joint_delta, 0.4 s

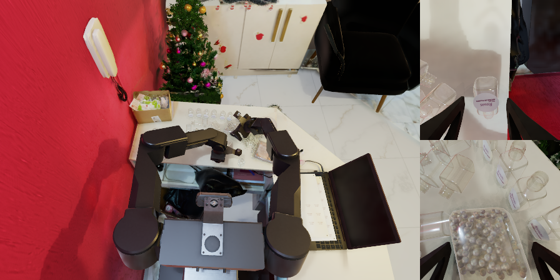R joints -66 12 98 -19 -63 42 9, 642 -115 23, 38 55 -75, 85 -52 4, 93. L joints 71 -7 -102 63 63 -34 -64, 455 -22 42, 1 0 -100, -99 14 -1, 48. Camera -93 6 1211, 48 1 -88, 4 -100 1

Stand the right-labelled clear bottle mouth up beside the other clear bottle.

R506496502518501506495495 L498486504510493496535500
